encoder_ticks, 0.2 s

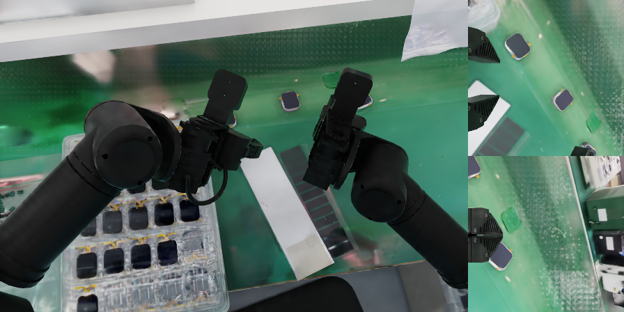R joints -3 -20 22 -116 -54 24 -83, 480 -280 65, 62 -53 -58, -65 -76 0, 0. L joints -61 31 -64 -103 102 65 46, 453 -37 85, 35 -35 -87, -70 -71 0, 45. Camera 174 68 753, 35 -12 -93, -32 -95 0
2010,1815,2303,726,1435,2321,1104,0,1359,2400,1315,880,3214,2783,2571,45

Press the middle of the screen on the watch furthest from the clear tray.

2083,1847,2273,706,1525,2292,1122,0,1359,2400,1315,880,3214,2783,2571,45
